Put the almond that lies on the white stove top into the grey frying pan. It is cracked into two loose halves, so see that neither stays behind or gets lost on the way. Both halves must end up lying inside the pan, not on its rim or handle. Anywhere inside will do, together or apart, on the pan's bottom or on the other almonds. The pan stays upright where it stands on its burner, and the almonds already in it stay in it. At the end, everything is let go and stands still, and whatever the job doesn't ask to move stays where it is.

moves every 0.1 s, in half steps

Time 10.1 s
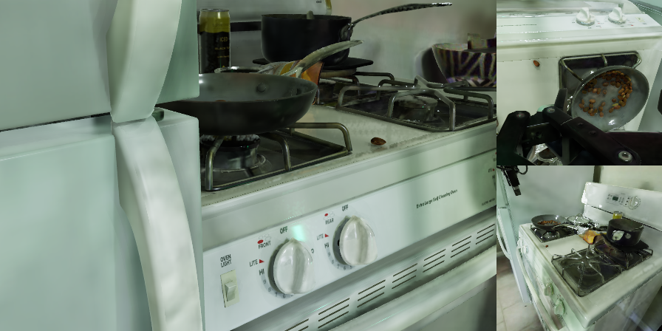C517 R542485399466594500428474436088e674420350

R498516516501492494460
R498534533502484488460
R497556549504478483460
R494570561502476484460
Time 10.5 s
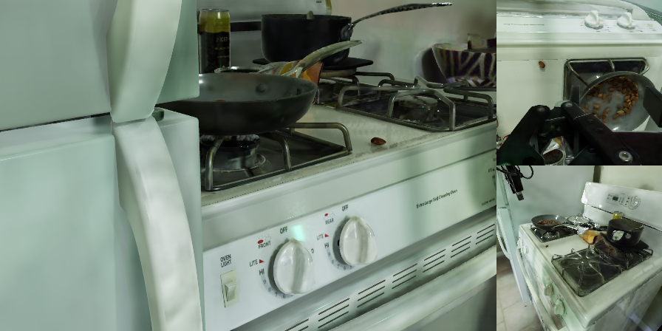C517 R542490402470596499431478431060e671418353

R489570566502478484460
R485572567502478486466
R483574565504478487476
R484572561504478487486
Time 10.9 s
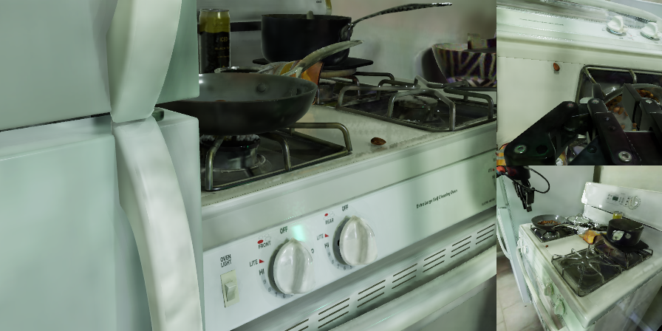C517 R542502410479598497437484424024e662415360

R484576559504478487495
R486578558504478487500
R486576556505480489500
R485578555505478489500
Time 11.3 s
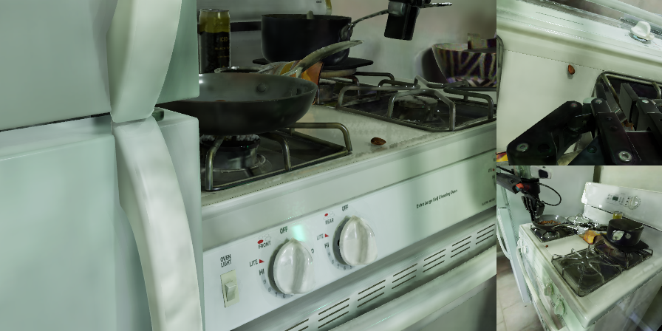C517 R542515416486599496444489418021e653413367

R485582551504478487500
R486578548504480487500
R485554538503484492500
R486548532503486494500
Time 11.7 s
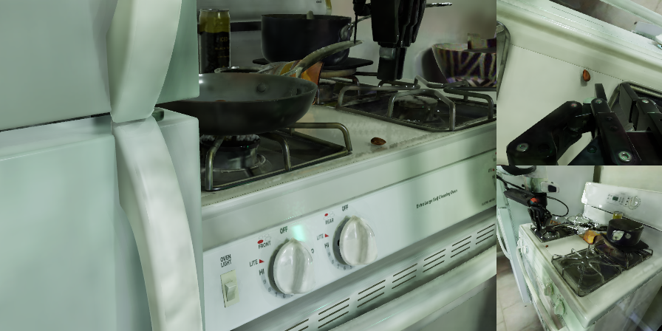C517 R541526421493600496450493414021e644413374

R488540528503484494500
R489538526505484493500
R489534524503486495500
R489528522503488495500
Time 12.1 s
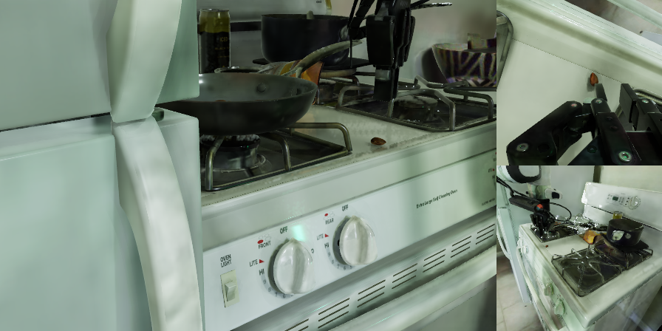C517 R541532422497600496455496411021e639414377

R491518519504492497500
R490514517504492497500
R492512515504492497500
R492514515504490497500
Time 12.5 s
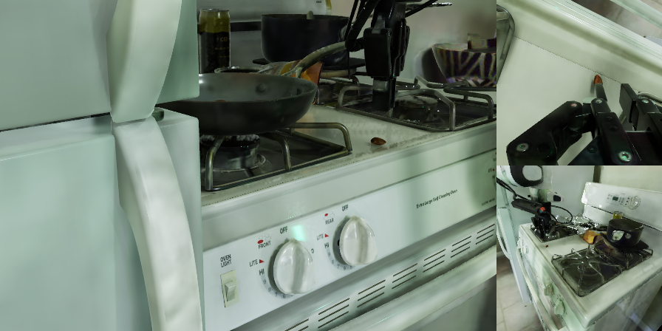C517 R541535423500600497458497409021e637414379

R492514513504490497500
R492514513502492498500
R489512512502492500500
R489506512502494500500
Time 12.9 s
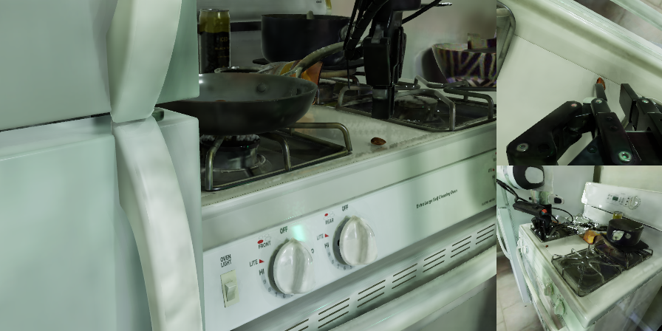C517 R541538424501600497460498408021e635415381

R491502511502494502500
R491498511
R491498511
R493498511
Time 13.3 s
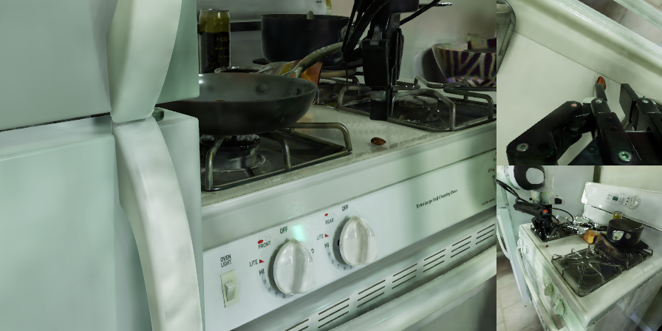C517 R541538424501600497461498408021e634415381

R495498509
R497500506
R499500504
hold
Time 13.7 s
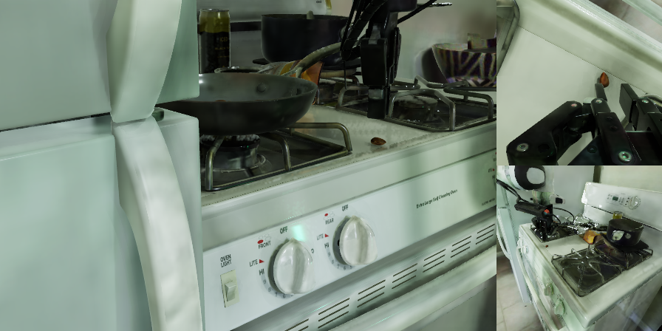C517 R540538425501600498462498407021e634415381

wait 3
R502512500
R502522500
R504524499
R506526499
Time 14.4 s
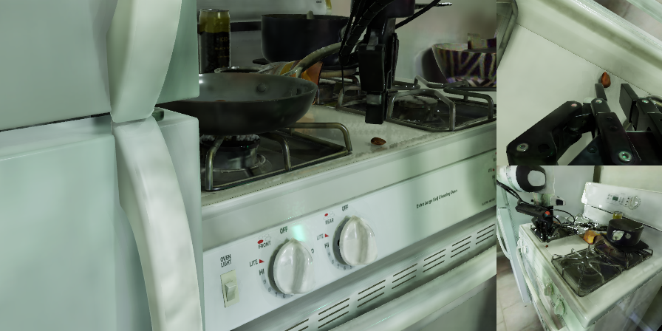C517 R540540425501600498463498407021e633415383

R506526499
R508524499
R508520497
R510520497
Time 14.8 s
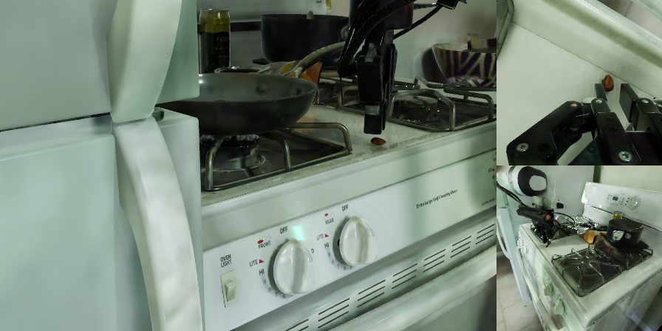C517 R539543426501600498463498407021e631416384

R510520497
R510516497
R510514497
R508508497
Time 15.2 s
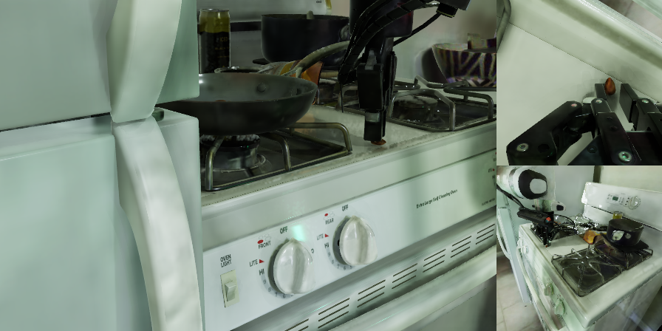C517 R540545426501600498463498407021e630416385

R508506497
R508504497
R508502497
R508502497
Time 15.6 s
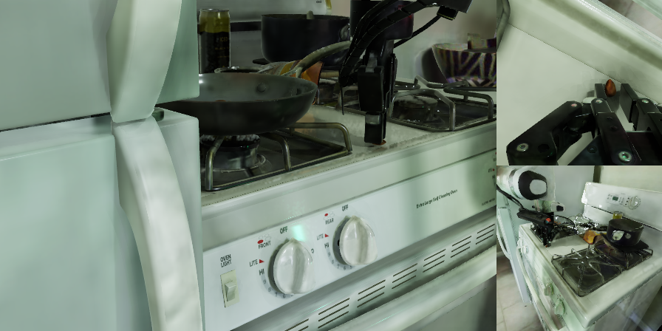C517 R540546425501600498463498407021e630416385

R506500497
R506498499
R504496499
R504496499
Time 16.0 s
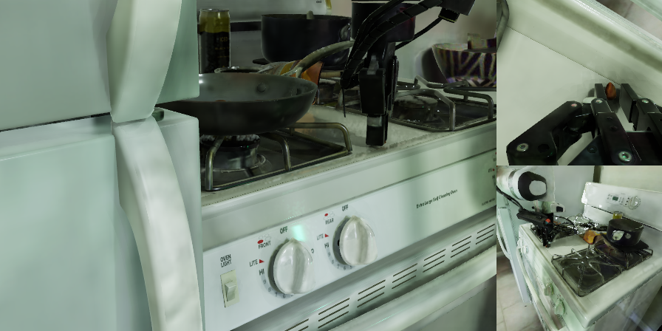C517 R540546425501600498463498407021e630416385

R502494500
R502494500
R502496500
hold
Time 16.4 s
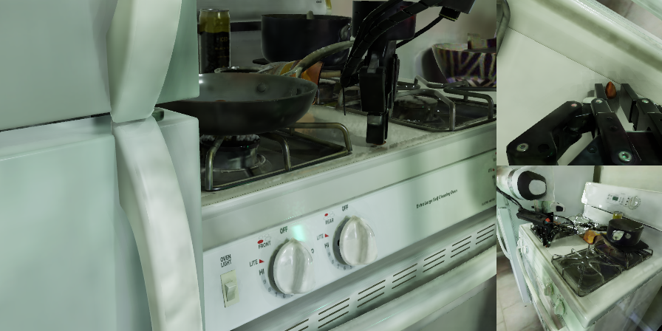C517 R540546425500600498462498407021e631416384

hold
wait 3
R500506498
R500514498
R498514498
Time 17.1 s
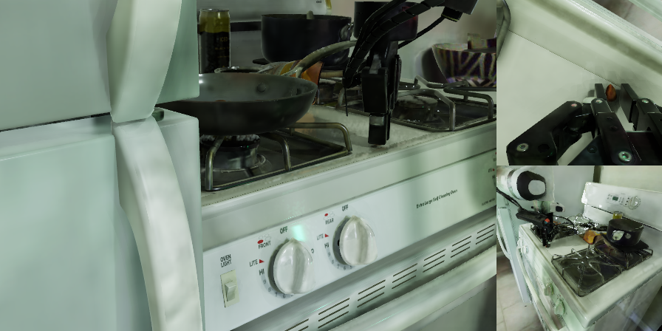C517 R541546425501600498462498407021e631416384

R496512499
R494508501
R494508501
R494506501500500500478
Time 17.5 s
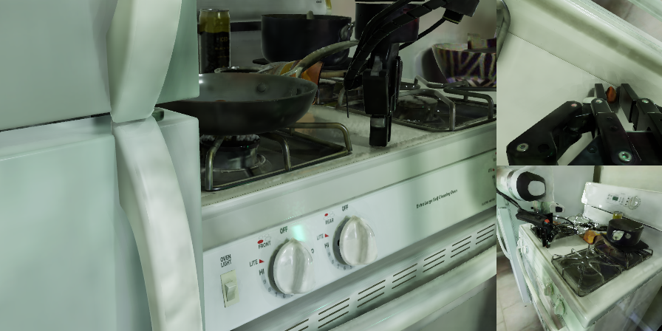C517 R541546425501600498462499407020e631416384

R494506501500500500478
R494506499500500498481
R494506499500500498491
R494506499500500498491
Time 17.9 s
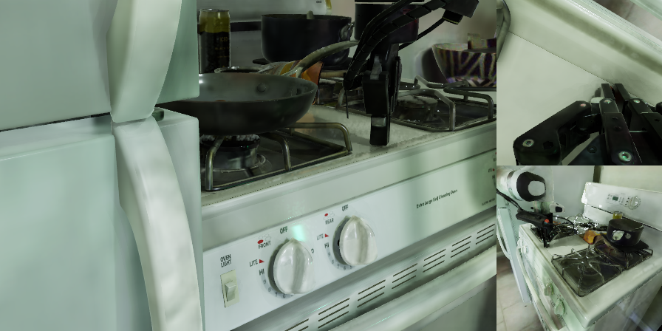C517 R541546425501600499462499407009e631416384

R494506499498500500491
R496506499
R496506499
R496506499
R496506499
R496498499
R496488499
R496464499
R496438499
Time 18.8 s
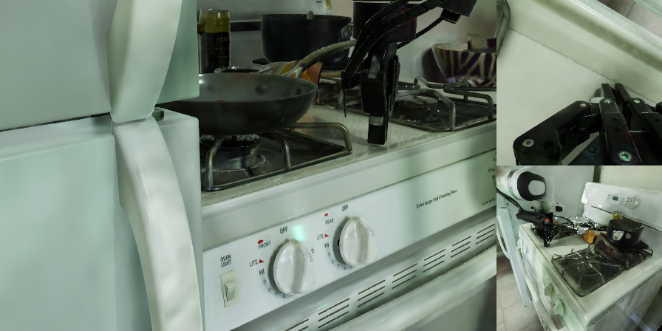C517 R540546426500600499462499407009e631416384

R495406497
R497382494
R503400492
R508428487
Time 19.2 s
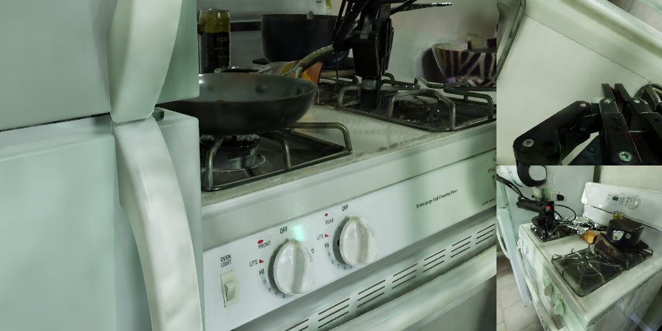C517 R538534427500600500462500408009e634415382

R512460484
R514478484495498497491
R512484484495498497491
R512482486495498497491
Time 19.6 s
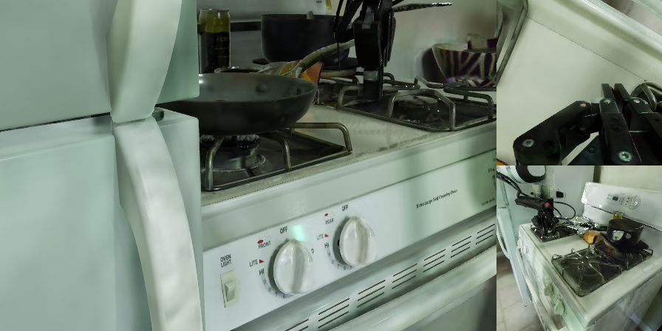C517 R538532426501600500462500408009e635414380

R509482489
R507484493
R503488495
R502496500
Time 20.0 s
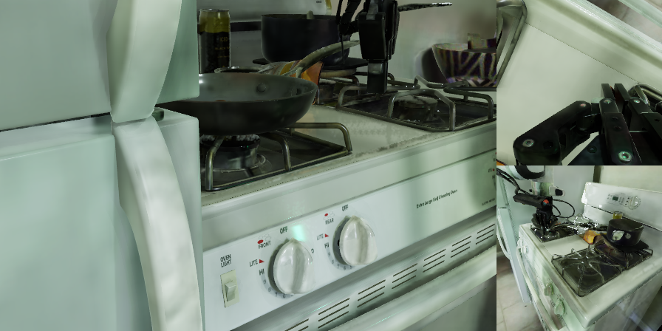C517 R539530425502600499462499407009e636414379

hold
R500504500
R500504500
R500504500
R500504500
R500504500
R500504500
R500504500
R500504502
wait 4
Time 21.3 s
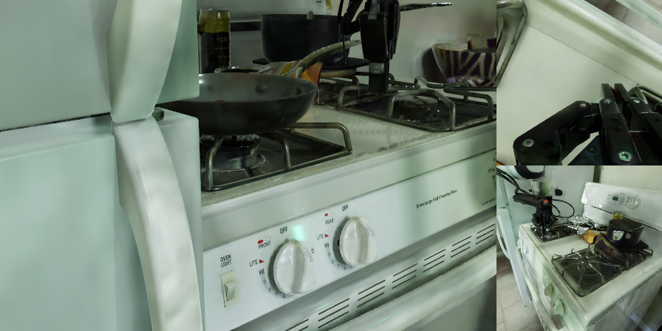C517 R540530425502600498463499407009e637414379

R488482500
R477462497
R453448492
R431440485
R423444482
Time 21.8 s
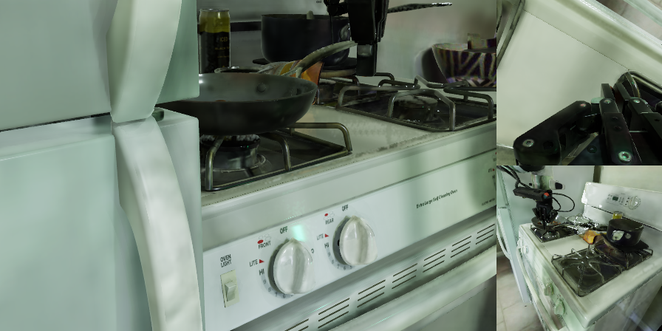C517 R534524424500600499464499407009e635414380

R411462482
R403476483
R403488487
R400500491501504496491
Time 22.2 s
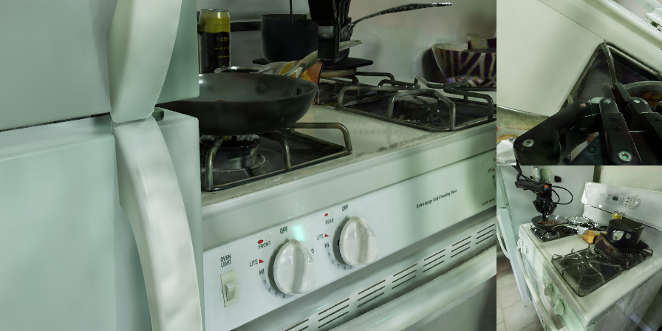C517 R521519420499600498464497407009e629416383

R398508494501504496491
R402512493501504496491
R404524493503504495491
R413530496503504495491
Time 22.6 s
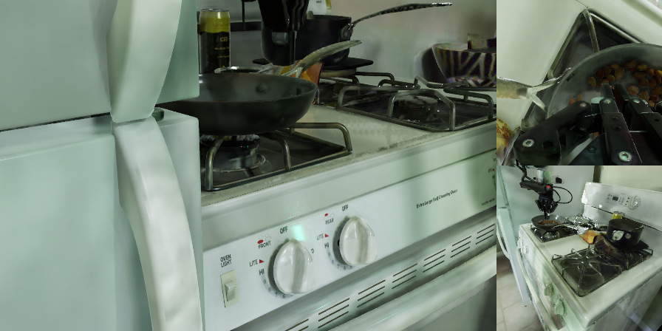C517 R508521417499600497465497407009e620420388

R421534497503506495491
R436530501503506495491
R452530503503506495491
R464528505503504495491
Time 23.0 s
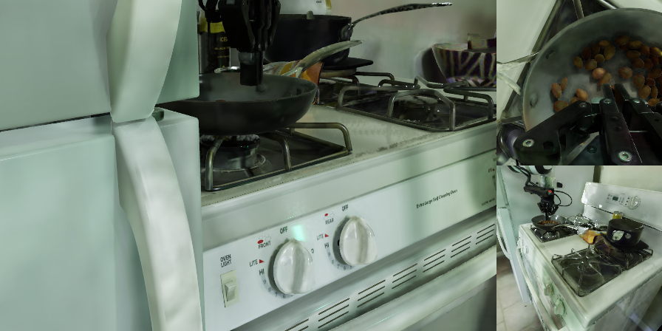C517 R500527416500600496464496407009e612425392

R475524506506504497491
R479520507506504497491
R481518507506504499491
R483512506506504499491
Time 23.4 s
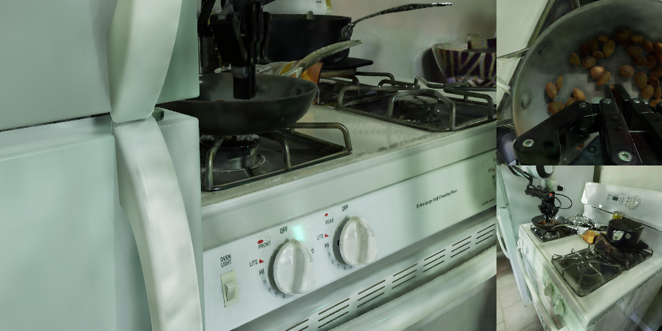C517 R499530415501600496464496407009e609427393

R483514508506504499491
R485514508506504501491
R485512508506504501491
R485510510506504501491
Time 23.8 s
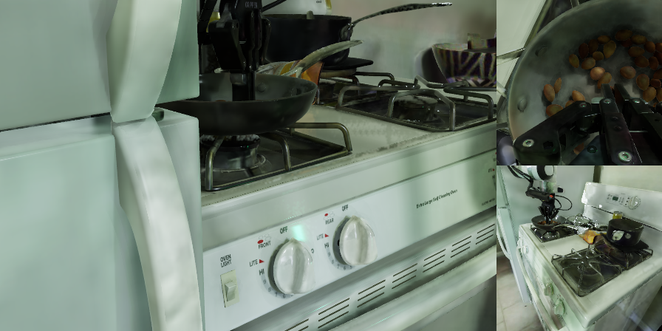C517 R498532415502600495464496407009e608427394

R485510510506504501491
R485506510506504503491
R485504510508504503491
R485502510508504503491
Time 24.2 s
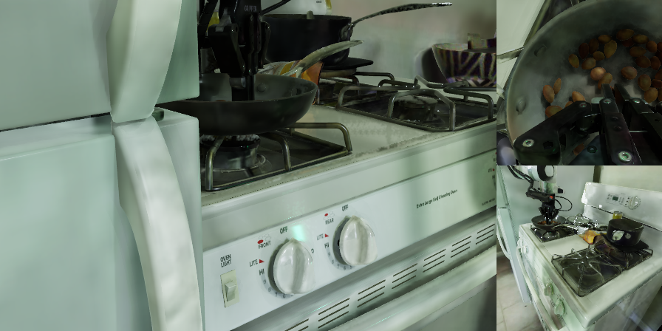C517 R498533415502600495464496407009e608428394

R487502510508504501491
R487502508506504501491
R487502506504504501491
R491502505
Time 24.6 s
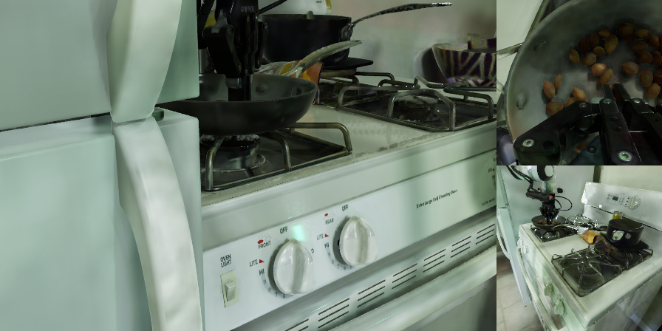C517 R497533416502600498463498407009e607428394

R495500505
R499500504
hold
hold
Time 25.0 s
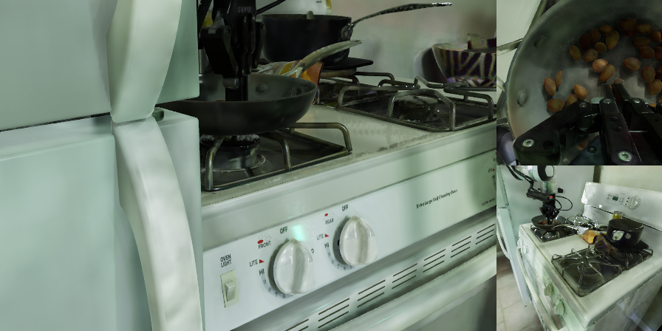C517 R496533417501600498462499407009e607428394

hold
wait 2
R502498500500500500518
R502498500500500500518
R502496500500500500518
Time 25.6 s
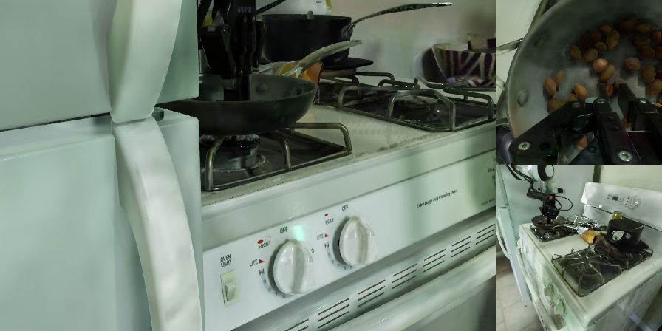C517 R496533417501600498462499407022e607428394

R502494500500500500509
R502480500
R502468500
R504438497500500500510
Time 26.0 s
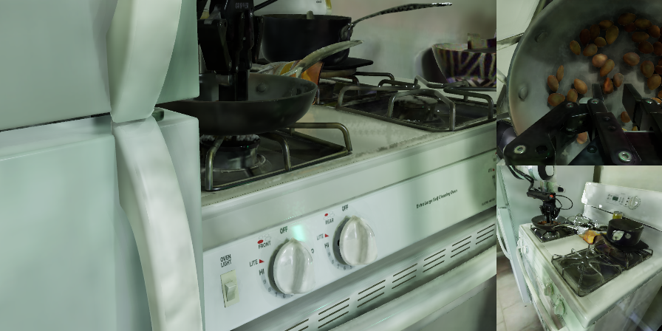C517 R495532417500600498462499407027e607428394

R510412497500500498510
R515386494499500496507
R517370492
R519402489
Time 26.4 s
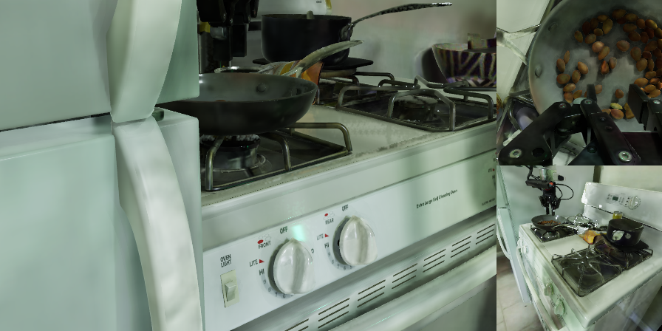C517 R494517418500600501462500408037e609426392

R516440486
R516478486494498497500
R516496486494498497500
R514500486494498497500
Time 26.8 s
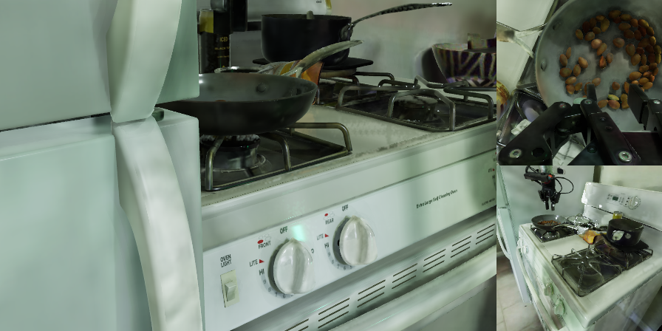C517 R495512418500600501462501408037e611425391

R514500486494498497500
R513498488495498497500
R511498492
R508496497
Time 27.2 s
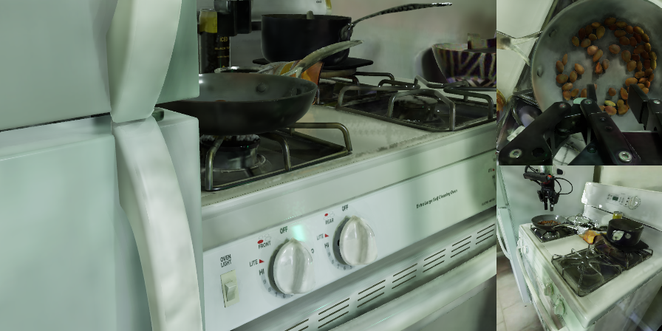C517 R496513417501600499462499408037e611425391

R506496499
R504496501
R504496501
R504498501
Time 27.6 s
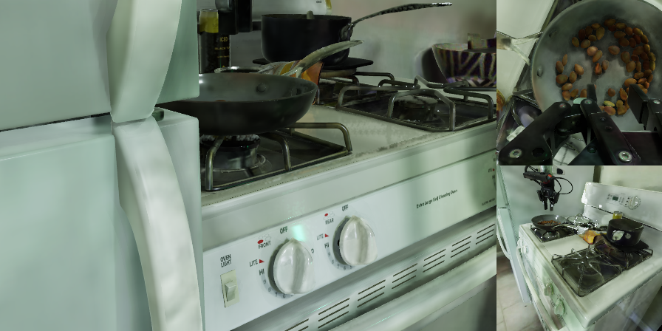C517 R496512417501600499463499407037e611425391

hold
hold
hold
hold
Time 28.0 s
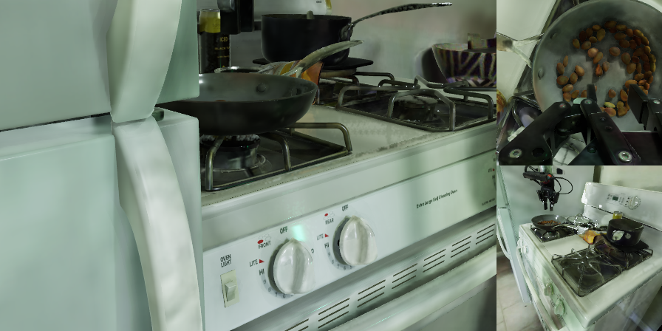C517 R497512416501600499463499407037e611425391

hold
hold
hold
hold
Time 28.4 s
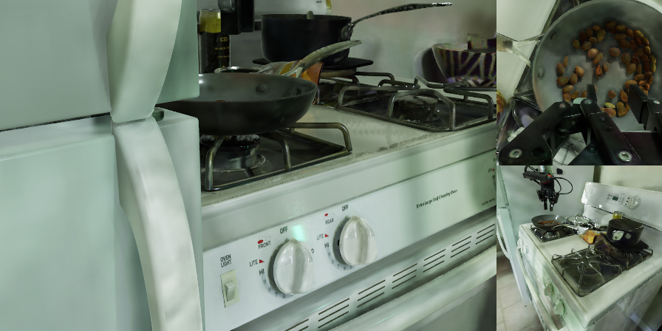C517 R497512416502600499463499407037e611425391

hold
hold
hold
hold
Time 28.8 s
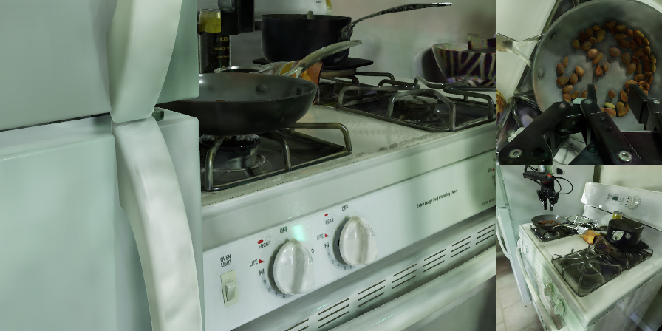C517 R497512416502600499463499407037e611425391

hold
hold
hold
hold
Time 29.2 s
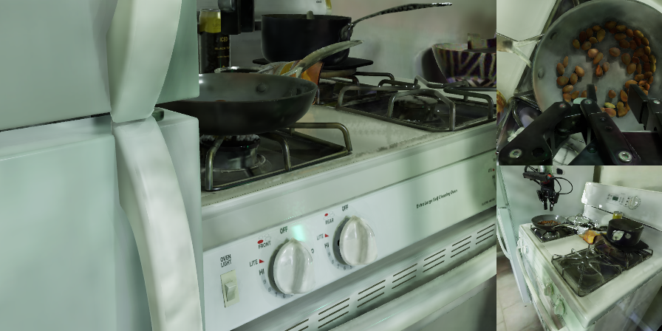C517 R497512416502600499463499407037e611425391

done
